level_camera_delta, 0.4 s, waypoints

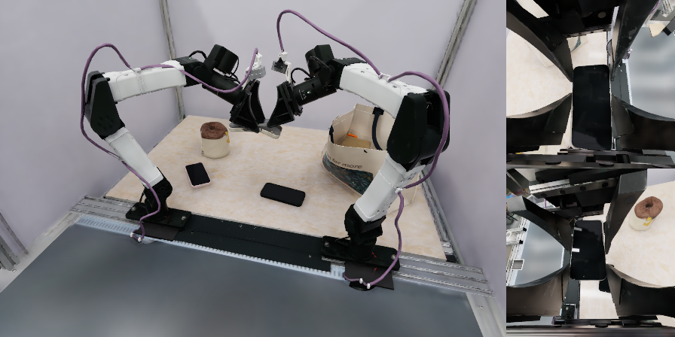R 57 360 758, -89 44 13, 24 22 94, 72. L 19 371 764, 87 43 -23, -23 -7 -97, 75. Camera 668, 0 57 82, 100 0 0

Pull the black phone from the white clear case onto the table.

R500489501504503497485 L496508506505499501485
